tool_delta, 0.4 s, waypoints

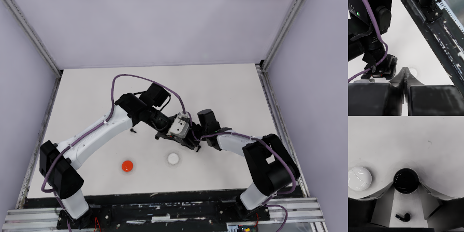R 50 884 396, -69 66 30, 40 1 92, 49. L 24 695 305, 76 57 -31, -44 10 -89, 0. Camera 918, 0 86 50, 100 0 0

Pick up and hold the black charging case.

R493507509497502500513 L505499491503499502500
